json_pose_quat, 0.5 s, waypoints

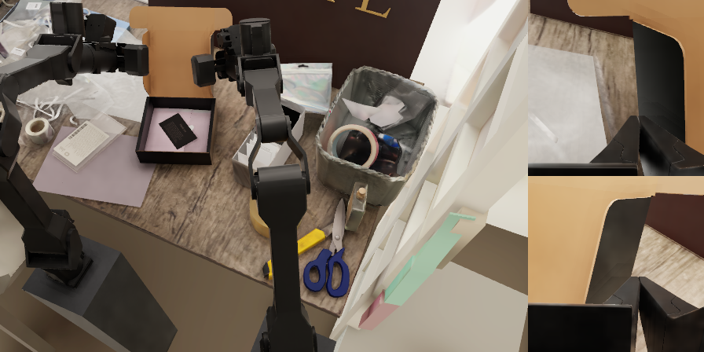R 520 133 134, 50 73 -47, 74 -64 -21, 0. L 447 316 136, 78 -15 -61, 1 -97 25, 0. Camera -137 -240 882, 47 19 -86, 38 -92 0
{"right": {"position": [0.520, 0.133, 0.134], "rotation": [0.292, -0.801, -0.307, -0.423], "gripper": 0.000}, "left": {"position": [0.447, 0.316, 0.136], "rotation": [0.114, 0.894, 0.060, 0.429], "gripper": 0.000}}

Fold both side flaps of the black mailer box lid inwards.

{"right": {"position": [0.542, 0.147, 0.124], "rotation": [0.294, -0.803, -0.312, -0.413]}, "left": {"position": [0.472, 0.320, 0.126], "rotation": [0.117, 0.900, 0.055, 0.416]}}
